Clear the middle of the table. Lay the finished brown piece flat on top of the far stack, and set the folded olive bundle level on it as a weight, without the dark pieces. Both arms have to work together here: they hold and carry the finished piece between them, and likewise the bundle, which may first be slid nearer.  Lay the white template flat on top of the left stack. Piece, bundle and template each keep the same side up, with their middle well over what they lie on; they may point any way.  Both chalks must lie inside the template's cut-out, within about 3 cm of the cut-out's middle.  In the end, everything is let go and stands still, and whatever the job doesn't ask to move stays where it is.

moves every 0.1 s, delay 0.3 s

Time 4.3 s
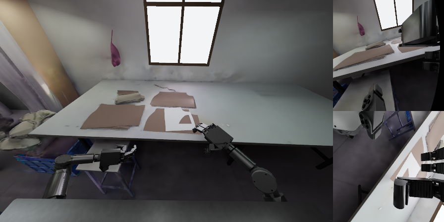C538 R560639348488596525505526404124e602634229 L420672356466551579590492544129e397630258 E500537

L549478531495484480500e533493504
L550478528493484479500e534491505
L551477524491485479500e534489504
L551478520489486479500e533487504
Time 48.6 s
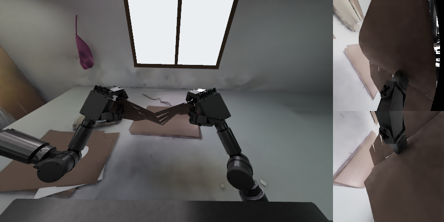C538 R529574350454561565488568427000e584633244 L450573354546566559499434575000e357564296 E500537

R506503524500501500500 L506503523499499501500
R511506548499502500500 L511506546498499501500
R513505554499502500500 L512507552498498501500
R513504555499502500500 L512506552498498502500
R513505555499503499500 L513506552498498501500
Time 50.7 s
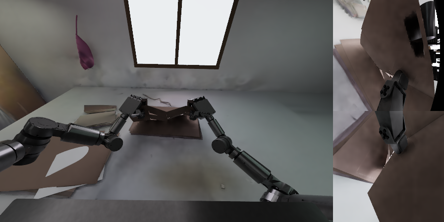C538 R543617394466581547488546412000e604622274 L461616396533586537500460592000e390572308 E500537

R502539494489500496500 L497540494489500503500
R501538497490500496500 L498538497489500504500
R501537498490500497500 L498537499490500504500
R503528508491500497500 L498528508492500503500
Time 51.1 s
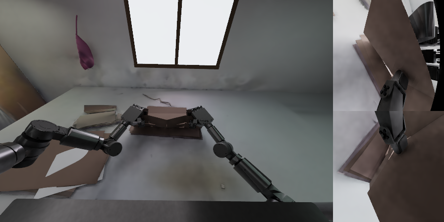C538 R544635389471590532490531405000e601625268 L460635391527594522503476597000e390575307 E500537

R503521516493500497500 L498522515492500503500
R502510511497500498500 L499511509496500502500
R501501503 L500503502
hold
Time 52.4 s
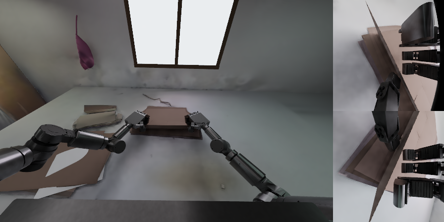C538 R546651391475595517491515402024e598623272 L459651393521598505504494600024e394579306 E500537

R499498479499500500525 L500497481499500500525
R499497470498500500518 L500497471498500500518
R499498466497500499522 L499495468497499500522
R499496465497500499517 L499494467497499501517
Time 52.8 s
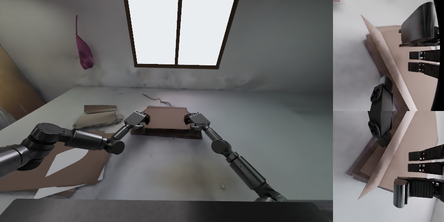C538 R546650387476596516491514401064e594625267 L459650389520598505504495600064e392577307 E500537

R499488466497500499517 L499487468497500501517
R499481467497500500512 L499480469497500500512
R500475468497500500511 L499473470498500500511
R500471469497500499507 L499469470498500501507
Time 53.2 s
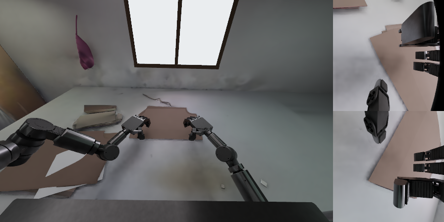C538 R545648375477596513492511401090e584629254 L459649377519598501504498600090e387573307 E500537

R500483483 L499482484e485492497
R501498496 L500496498e489505497
hold
hold
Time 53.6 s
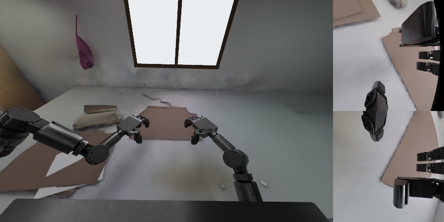C538 R544637361479597509492507401106e571628244 L459638363518598498504501600105e381562307 E500537

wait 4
Le500500500
L500500503e501501500
L501501506501500499500e502503500
L502502509502500498500e504504501
L503502512502501498500e505505501
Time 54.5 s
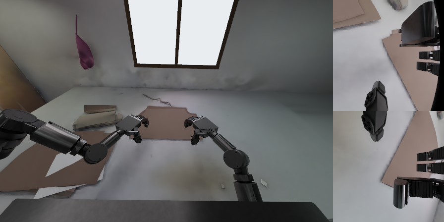C538 R544636360478597509492507401106e569627243 L458637363517598498503501600106e379563306 E500537

L503502514503501497500e505506501
L504503515503501497500e507507501
L504503517504502497500e508507501
L505502518504502497500e509508501
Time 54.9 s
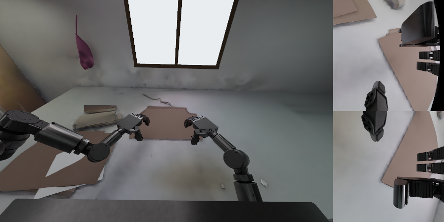C538 R544636360478597509492507401106e569627243 L459637366520598500504499600106e380564307 E500537

L505502519504502497500e509509501
L506502520504503497500e510510501
L506503520504504498500e511510501
L506503519504505498500e512511500
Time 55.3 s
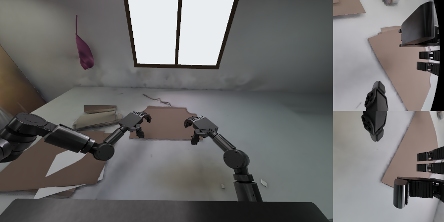C538 R544636360478597509492507401106e569627243 L461638375526596506506493600106e384568307 E500537

L507503518504505498500e513512500
L506503518504505498500e514513499
L507503516503506499500e514513499
L506504515503506500500e514513498
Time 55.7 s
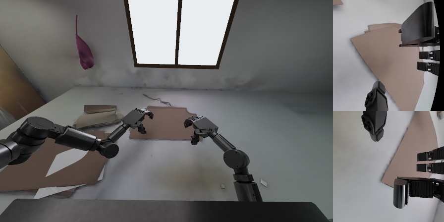C538 R544636360478597509492507401106e569627243 L464638384531595509512486598106e389572307 E500537

L506504514502507500500e516514498
L505505512501507501500e516513497
L504505511501506502500e516513497
L503505509500506502500e516513496
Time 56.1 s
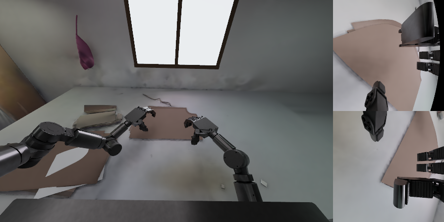C538 R544636360478597509492507401106e569627243 L467639391534593510521482596106e395578307 E500537

L501505508499506503500e517513495
L500506507498505504500e517512495
L498506506498504505500e517512494
L496507505497503506500e517512493
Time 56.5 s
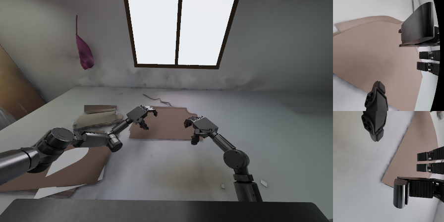C538 R544636360478597509492507401106e569627243 L468641395533594507530483594106e402583305 E500537

L494505505496501505500e517511493
L492504505496500505500e516511493
L489503504495500506500e517511492
L487502503494498506500e519511491
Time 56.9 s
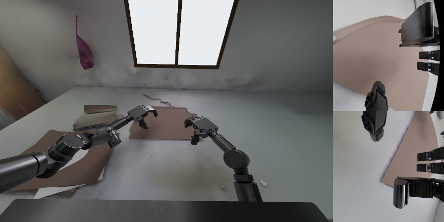C538 R544636360478597509492507401106e569627243 L466643398527596500536490593106e410589302 E500537

L486502501494496506500e518512489
L483499502495495506500e516510490
L481498501495493505500e515508491
L480496500495492504500e516508490
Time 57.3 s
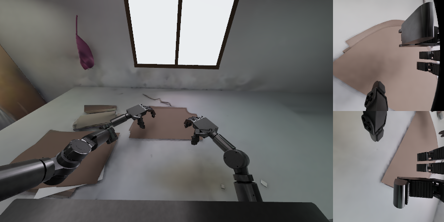C538 R544636360478597509492507401106e569627243 L461644400519598492534501594106e417593299 E500537

L479494499494491504500e514506491
L477492499495490504500e514506491
L476491498496489503500e514505491
L476490497496488502500e513505491
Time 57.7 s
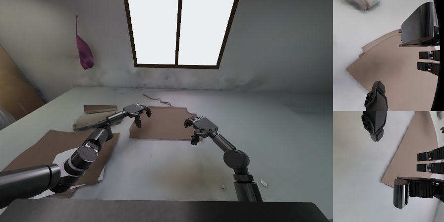C538 R544636360478597509492507401106e569627243 L452642400514598485523511597106e424597294 E500537

L476489496496488501500e512504491
L475487495497488501500e512503491
L476486494498487501500e512503491
L477486494498487500500e511503491
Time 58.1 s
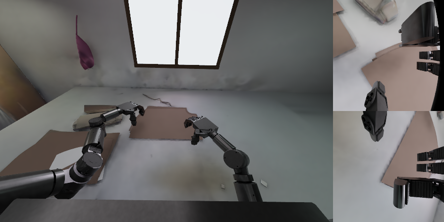C538 R544636360478597509492507401106e569627243 L442638399514597481505519598106e430599290 E500537

L477486493498488500500e510502492
L477486492499488500500e509502493
L479486492500489499500e509502492
L481487492500490499500e508501493
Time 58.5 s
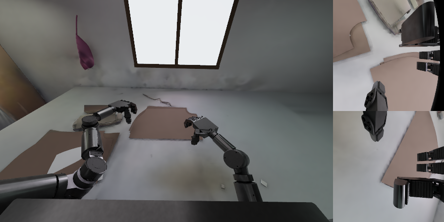C538 R544636360478597509492507401106e569627243 L431631396518596480486523596106e435600286 E500537

L482488492500490499500e507501494
L484489492500491499500e507501494
L486490493500492499500e505500495
L489492494500494499500e504500496
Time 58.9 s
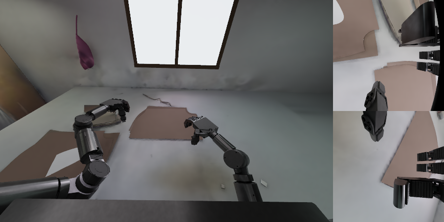C538 R544636360478597509492507401106e569627243 L422625393523596483470524593106e438601284 E500537

L491494495501495500500e503500497
L493496497501496500500e503501497
L497498498e501500499
Le500500500
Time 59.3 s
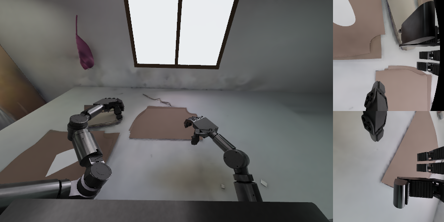C538 R544636360478597509492507401106e569627243 L416621390527595486460524589106e440601282 E500537

hold
hold
hold
hold
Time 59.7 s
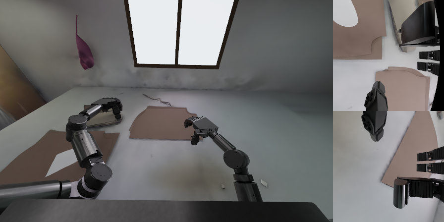C538 R544636360478597509492507401106e569627243 L415620389527595488458523588106e441601281 E500537

R499498501e499500500
R496493503503500501500e500500501
R492486506506499502500e502501502
R488478508508497503500e503501506
R485471510510497504500e504501507
R482464511511497505500e506501509
R481460510513497505500e507501510
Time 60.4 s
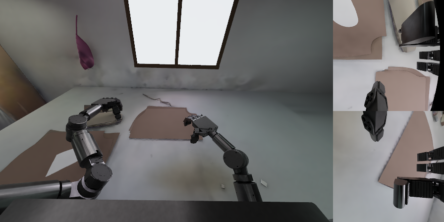C538 R543634361477597512492511401106e570627243 L415620389527595488458523588106e441601281 E500537

R481455509514497507500e507501511
R481452508514497508500e508501513
R481450506514497509500e509500514
R482450504514498510500e510500515
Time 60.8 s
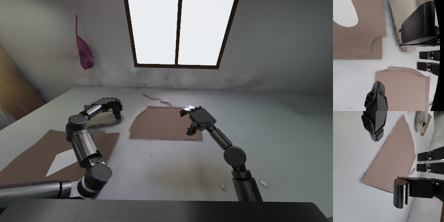C538 R536619365471592527496527404106e572628247 L415620389527595488458523588106e441601281 E500537

R484451503512498510500e511499516
R487454502510499511500e511499517
R489457501509500511500e511498516
R490463500505500511500e512497517
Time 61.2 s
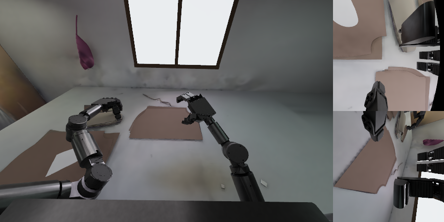C538 R527595369456577547494549413106e576628253 L415620389527595488458523588106e441601281 E500537

R491470501502500511500e512497517
R495478504502503507500e517496520
R491485503496500510500e516495520
R493495505494501507500e513494518
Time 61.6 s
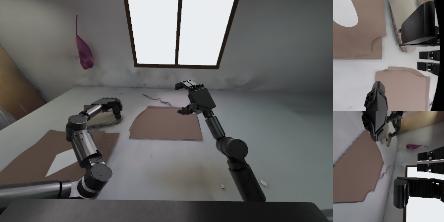C538 R522577369445563555485557419106e580627260 L415620389527595488458523588106e441601281 E500537

R493504505492501504500e512494517
R492513506490502501500e512493517
R491520505488502500500e512492517
R492527503486502497500e512492516
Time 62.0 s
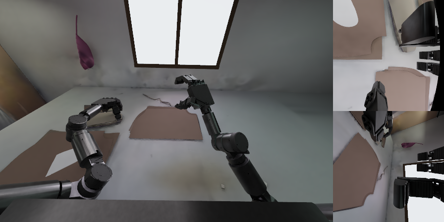C538 R519573371441560553477551417107e587624268 L415620389527595488458523588106e441601281 E500537

R492533501486501494500e511492515
R492538499485500493500e511491514
R495541496485501491500e511491514
R498542493485500490500e510491512
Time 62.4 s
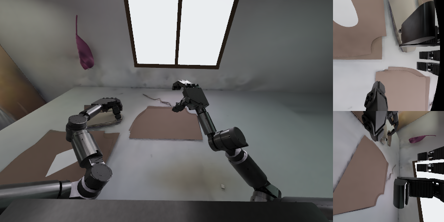C538 R516582373445571543475535410106e592621275 L415620389527595488458523588106e441601281 E500537

R500543491486500489500e509492511
R502541489487500488500e508492511
R504538488487499488500e507492510
R505535487488499489500e507493508
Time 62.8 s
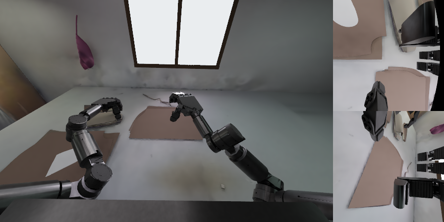C538 R514600371456586525478517404106e596617281 L415620389527595488458523588106e441601281 E500537

R506531487490499490500e506494507
R507525489492499491500e506495505
R506520491494499493500e505496504
R505514493496500495500e503497503
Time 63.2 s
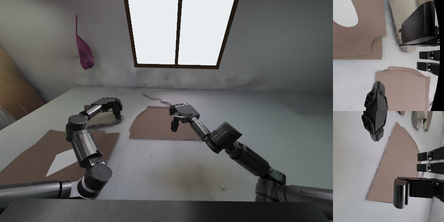C538 R516616366472596508481503402106e599614284 L415620389527595488458523588106e441601281 E500537

R503508496498500497500e502499502
R501502499e501500500
hold
hold
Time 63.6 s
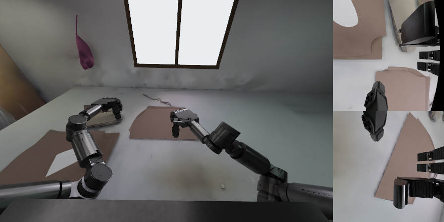C538 R518624362481598500482497402106e601612286 L415620389527595488458523588106e441601281 E500537

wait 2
B501506500
B502511500
B503515500
B503519499
B503520499
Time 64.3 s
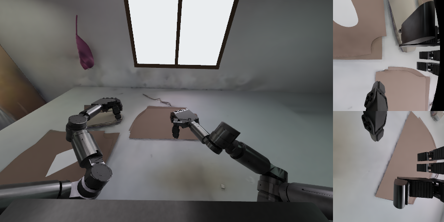C538 R518625362482598500482496402106e601612286 L415620389527595488458523588107e441601281 E500537

B504520500
B504520500
B504519500
B504519499
